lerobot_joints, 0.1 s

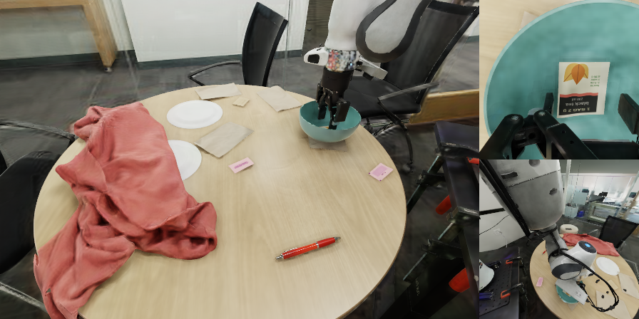R joints -43 34 16 -129 -23 159 -42, 472 -203 42, -3 2 -100, -55 83 3, 69. Camera 453 497 459, 30 -70 -65, -92 -39 -1
{"j1.pos": -43.1, "j2.pos": 34.1, "j3.pos": 16.2, "j4.pos": -128.8, "j5.pos": -22.9, "j6.pos": 159.0, "j7.pos": -42.0, "grip.pos": 78}

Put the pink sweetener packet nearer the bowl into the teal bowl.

{"j1.pos": -41.2, "j2.pos": 35.5, "j3.pos": 14.3, "j4.pos": -127.9, "j5.pos": -24.7, "j6.pos": 161.3, "j7.pos": -40.3, "grip.pos": 78}
